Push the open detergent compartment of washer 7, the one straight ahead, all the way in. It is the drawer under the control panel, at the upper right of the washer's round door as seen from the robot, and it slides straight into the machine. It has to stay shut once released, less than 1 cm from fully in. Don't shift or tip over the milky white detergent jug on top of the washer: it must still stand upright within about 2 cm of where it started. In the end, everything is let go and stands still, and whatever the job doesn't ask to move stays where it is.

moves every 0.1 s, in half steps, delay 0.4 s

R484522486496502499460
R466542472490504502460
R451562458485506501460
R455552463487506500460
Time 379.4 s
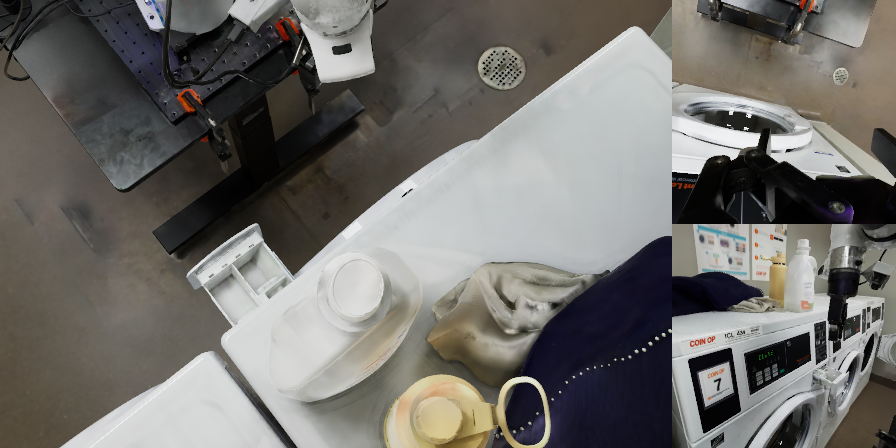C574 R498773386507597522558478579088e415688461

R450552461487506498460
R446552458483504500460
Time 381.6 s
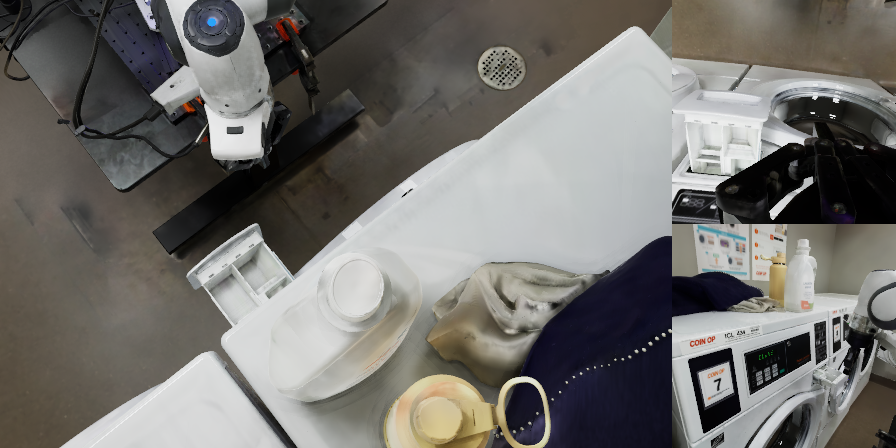C574 R467814359507599488571503571000e421686456

R440564451484504504500
R450552463488504502500
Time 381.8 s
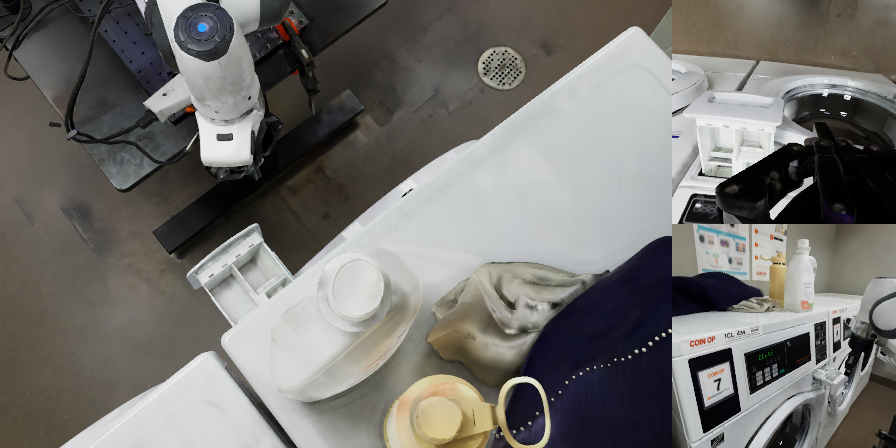C574 R464818356507599485572506569000e423686453

R450558461488504502500
R448560457486504503500
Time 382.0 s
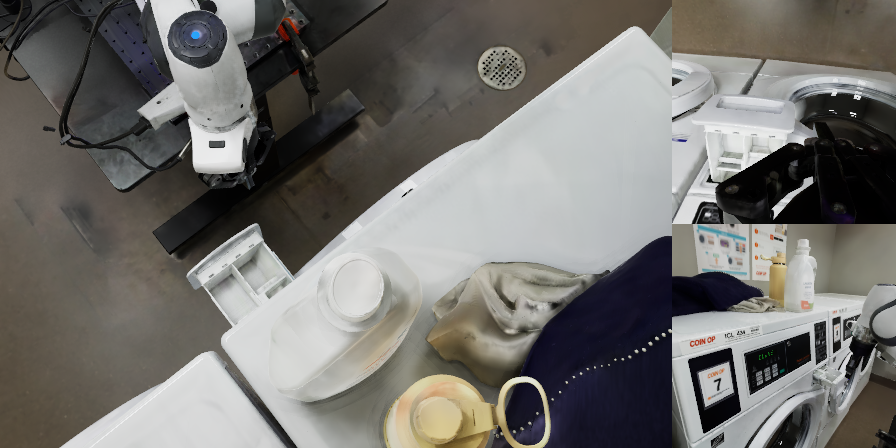C574 R461822353507598482573508568000e425685449

R452554460488504502500
R456556454488506502500
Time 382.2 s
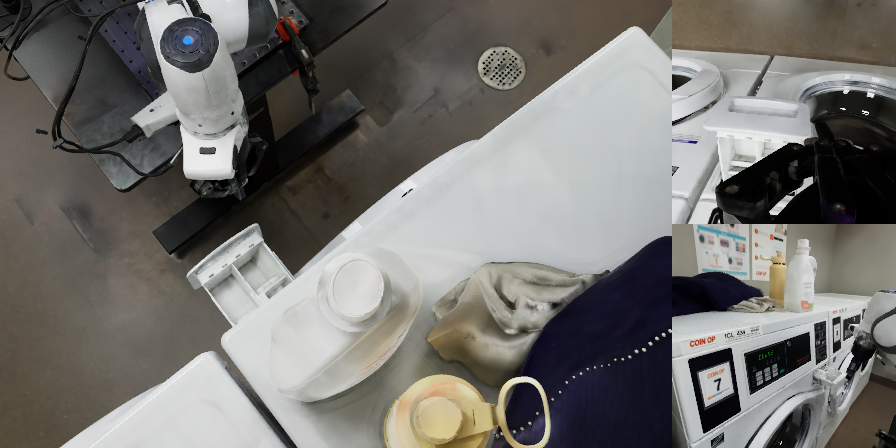C574 R457826350506597478574511567000e427685444

R468554448489506500500
R484542438487504500500
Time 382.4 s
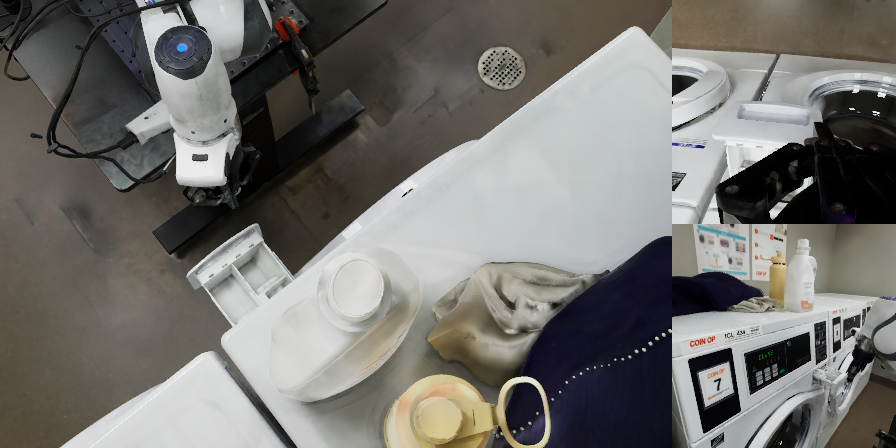C574 R454830348505597475574513566000e430686438

R498534435487500500500
R514522433489498500500
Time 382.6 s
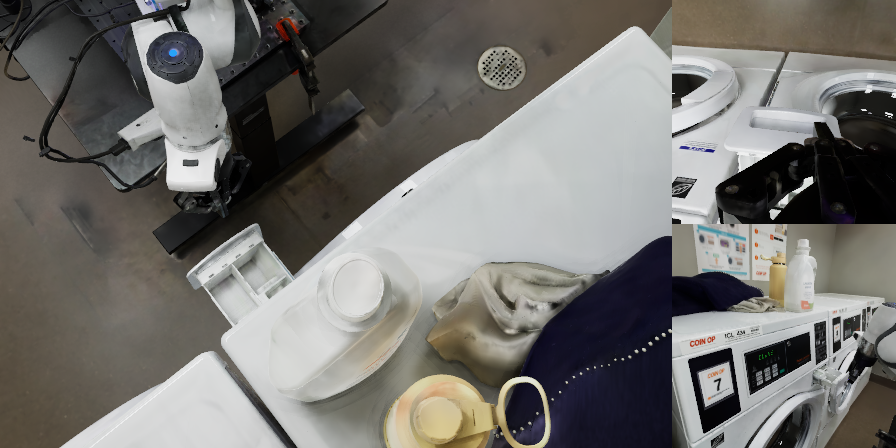C574 R450834346505596472575515564000e432687432

R523512434489500498500
R536504430488500496500
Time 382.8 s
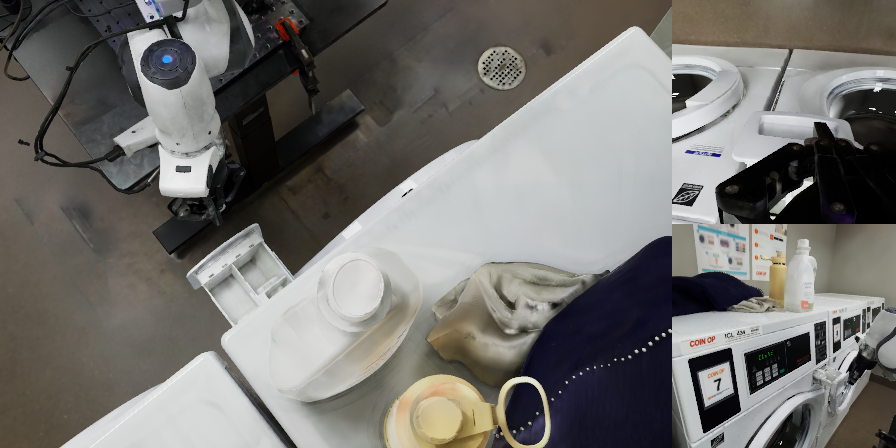C574 R448837343505595469576516563000e433688425

R548500426485500495500
R554500421485498495500
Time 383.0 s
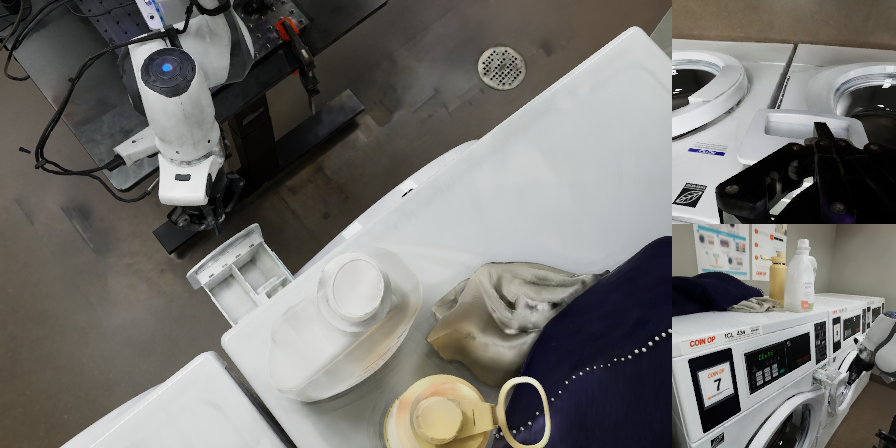C574 R448839339505594467576518563000e436690420

R559498415483498493500
R559498415485498493500
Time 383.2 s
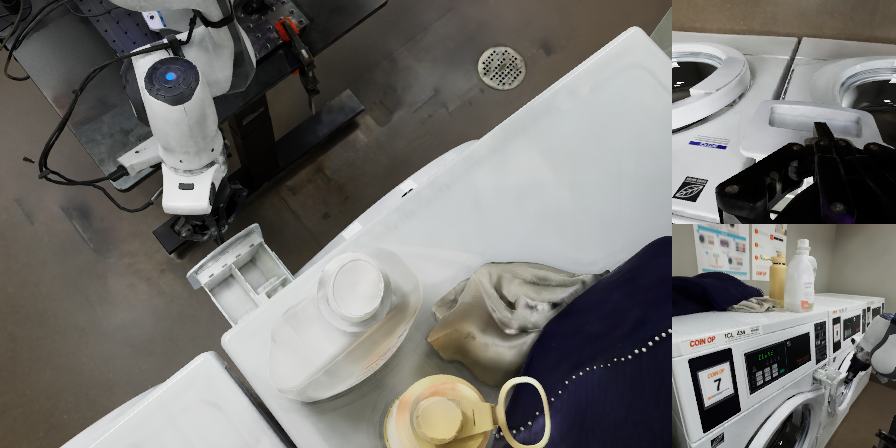C574 R450840335506593464576519563000e438692416

R554498421485500495500
R547498430487500494500
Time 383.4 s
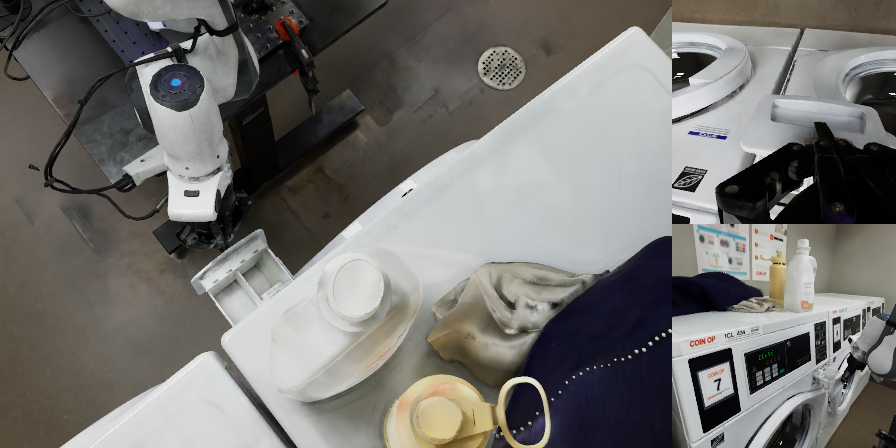C574 R452840331507592462575520563000e439693413

R534500447490502495500
R528498454492502496500
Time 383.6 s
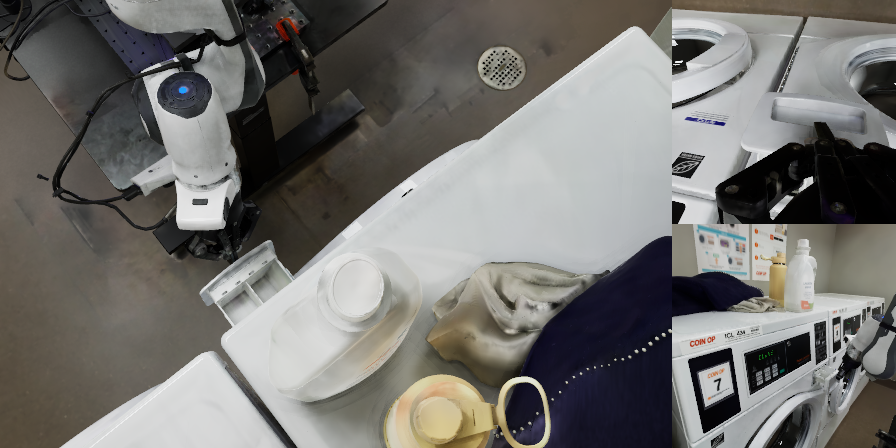C574 R456840327508591459575522563000e441695411

R524498460492502496500
R524496461492502496500
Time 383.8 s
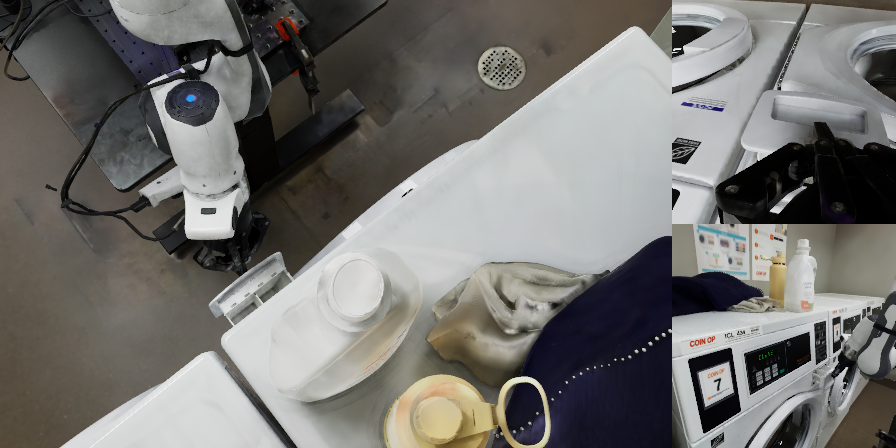C574 R459840322510589456574523563000e443696408

R523496464492502496500
R523496464492502496500
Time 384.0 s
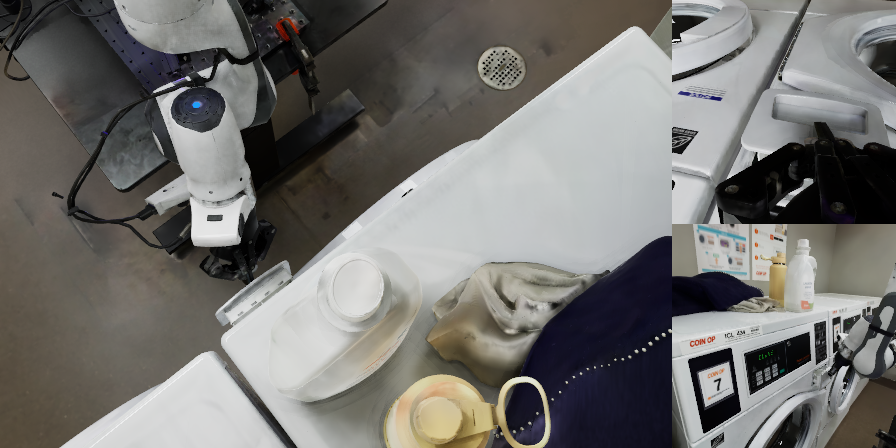C574 R462840319510589455574523563000e444698406

R520496467494502496500
R520496467494502496500
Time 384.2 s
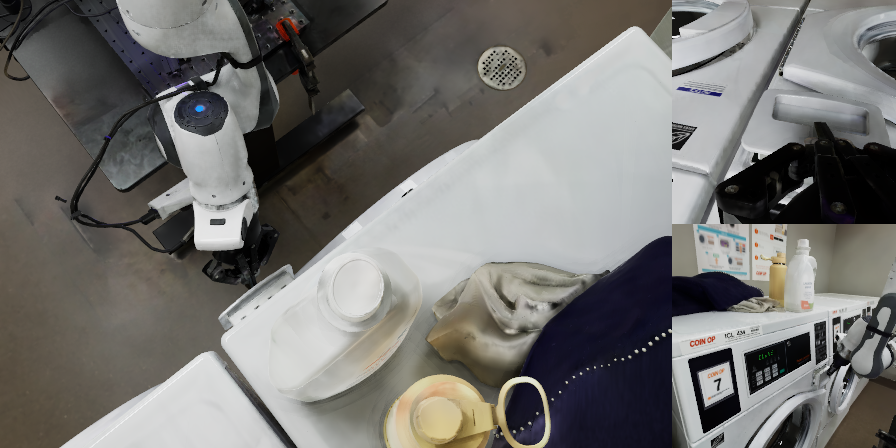C574 R463840318511588454574524563000e445698405

R518496468494502496500
R516496473494502496500
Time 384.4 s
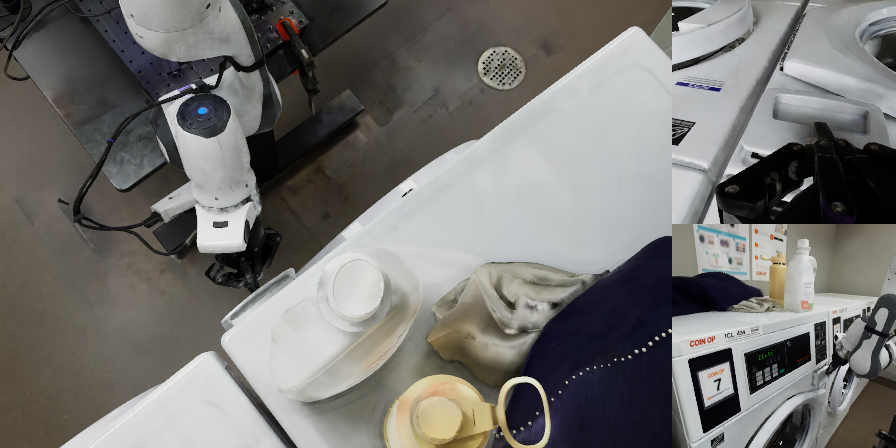C574 R464840316511588453574524562000e446699405

R513496476495502498500
R510496481
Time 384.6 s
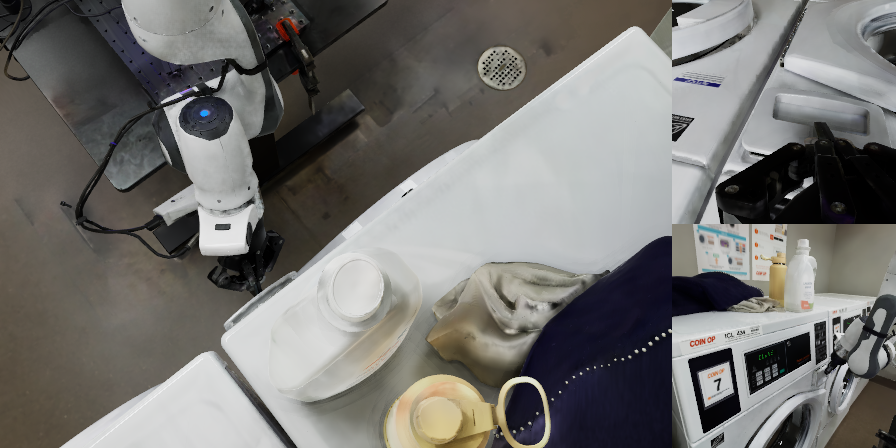C574 R465840315511587452574524562000e447699404

R508496482
R509496484
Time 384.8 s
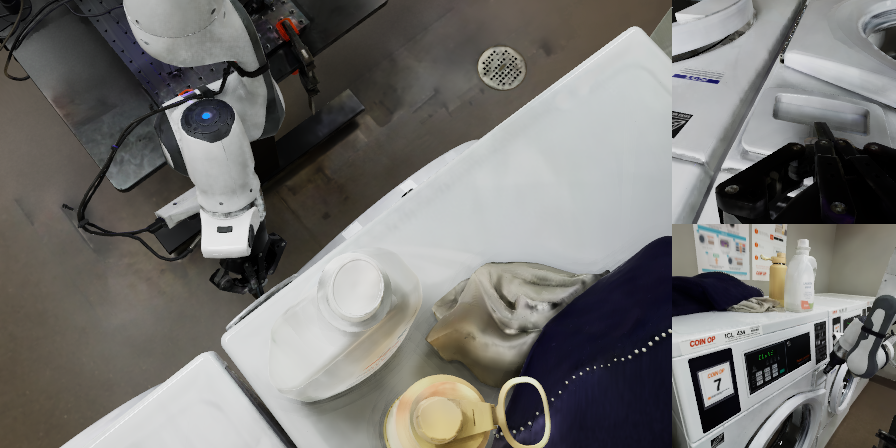C574 R465840314512587452574524562000e447700404

R507496485
R507496485
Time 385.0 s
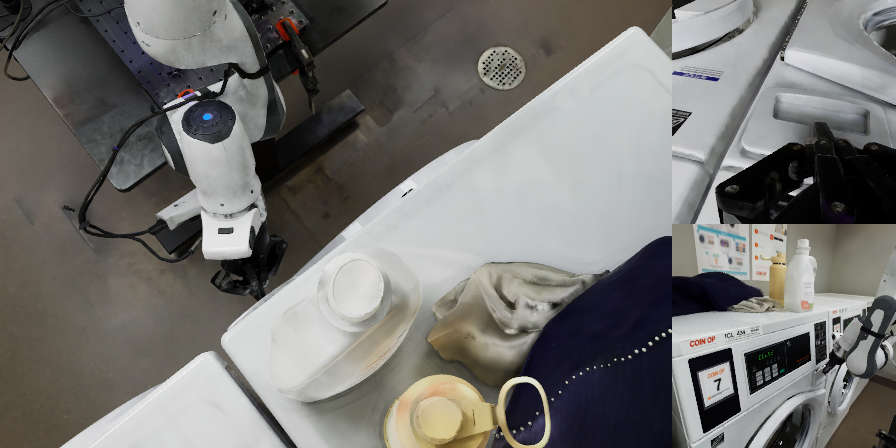C574 R466840313512587452574524562000e447700403

R505498490
R502498493
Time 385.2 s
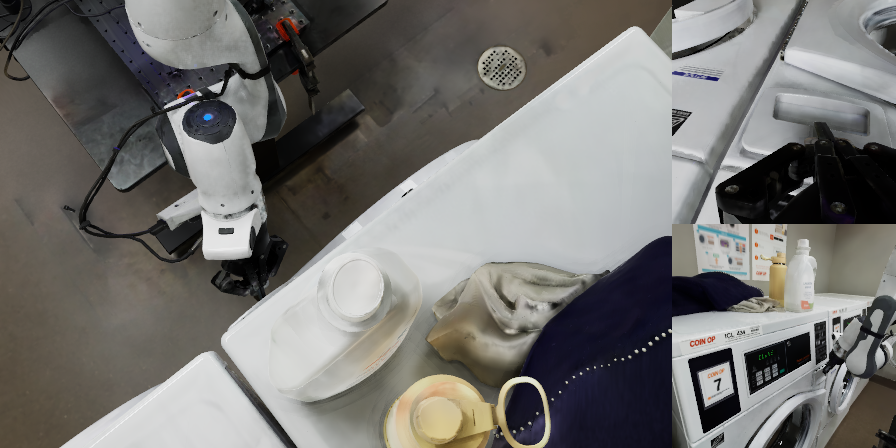C574 R466840313512587452575524562000e447700403

hold
hold
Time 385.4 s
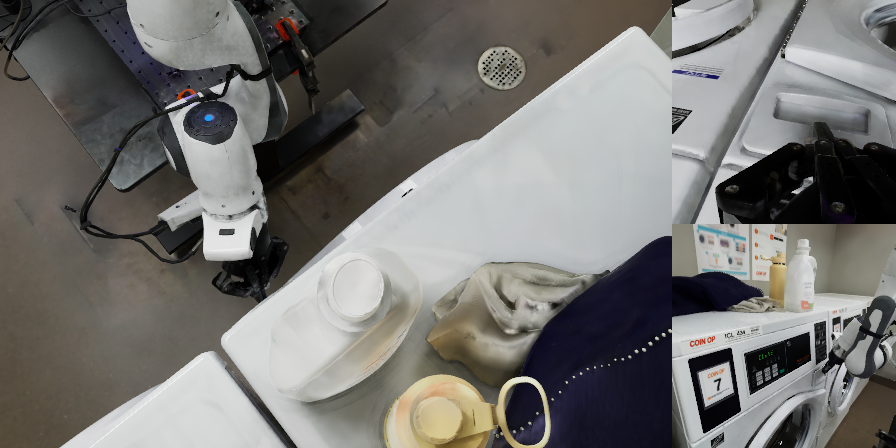C574 R466840312512586451575525561000e448700403

hold
R486480526500498500540
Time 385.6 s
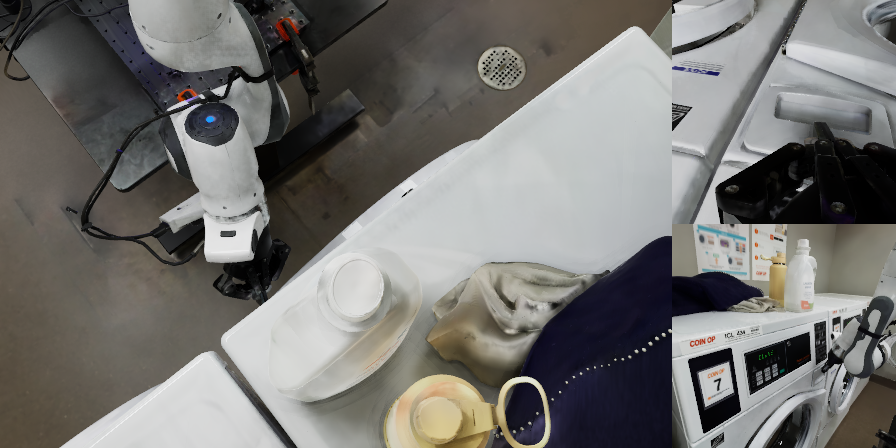C574 R467840312512586450575525561000e448701403

R473464554500498500540
R464426583500498500540
R454394610500500500540
